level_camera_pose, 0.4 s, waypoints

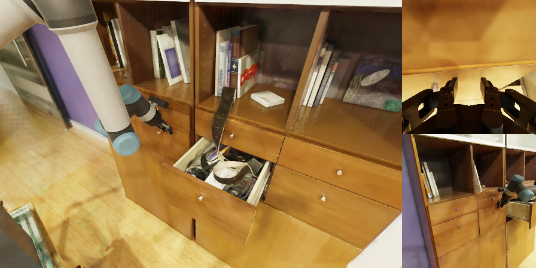R -153 509 757, 34 82 46, 80 0 -61, 35. Camera 708, 1 57 82, 100 -1 0
R462627439534582546580500439035

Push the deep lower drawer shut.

R458622438539581545580494441035
